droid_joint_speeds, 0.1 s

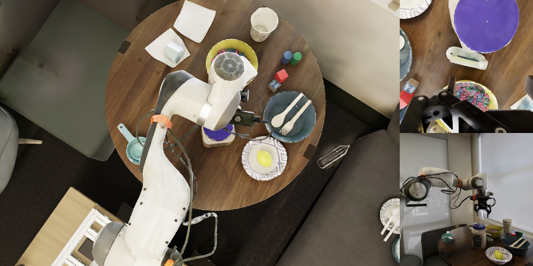R joints 3 12 5 -83 -2 95 -20, 619 74 207, 0 0 -100, -48 88 0, 88. Camera 346 -30 1481, 12 8 -99, 55 -83 0

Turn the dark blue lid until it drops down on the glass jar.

done
